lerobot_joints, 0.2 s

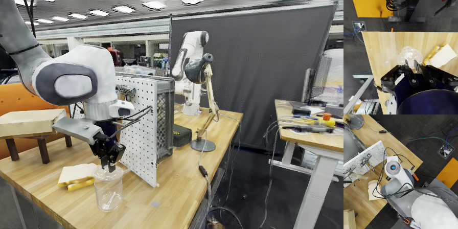R joints -26 8 15 -147 0 156 -14, 453 -82 153, 3 3 -100, -2 100 3, 26. Camera 150 -471 467, 83 46 -30, 49 -87 3
{"j1.pos": -26.2, "j2.pos": 7.7, "j3.pos": 15.0, "j4.pos": -147.0, "j5.pos": 0.4, "j6.pos": 156.4, "j7.pos": -14.5, "grip.pos": 29}

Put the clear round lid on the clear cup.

{"j1.pos": -25.1, "j2.pos": 8.4, "j3.pos": 15.4, "j4.pos": -145.8, "j5.pos": 0.5, "j6.pos": 154.6, "j7.pos": -12.6, "grip.pos": 0}
